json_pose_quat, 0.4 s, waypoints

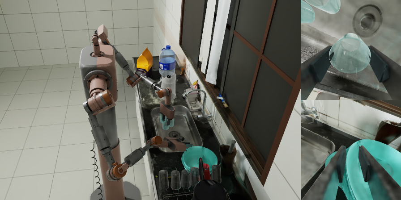R 541 -336 225, 90 22 -37, 33 -91 27, 20. L 466 48 117, -3 0 -100, 45 -89 -1, 54. Camera 111 -1550 1445, 12 82 -56, 99 -14 0
{"right": {"position": [0.541, -0.336, 0.225], "rotation": [0.014, 0.798, 0.217, 0.562], "gripper": 0.020}, "left": {"position": [0.466, 0.048, 0.117], "rotation": [0.002, -0.972, -0.234, 0.016], "gripper": 0.054}}

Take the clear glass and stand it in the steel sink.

{"right": {"position": [0.545, -0.333, 0.215], "rotation": [0.010, 0.795, 0.213, 0.567]}, "left": {"position": [0.468, 0.063, 0.102], "rotation": [-0.004, -0.972, -0.236, 0.019], "gripper": 0.049}}
